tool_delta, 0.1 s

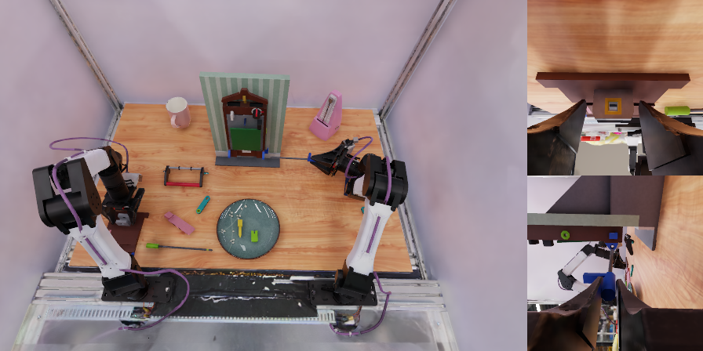R 203 831 557, -86 -1 52, -1 100 0, 15. L -449 892 343, -1 96 -28, 100 0 -4, 63. Camera 917, 2 86 50, 100 -2 0

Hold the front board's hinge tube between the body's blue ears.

R500500500500500500485 L500500500500500500501
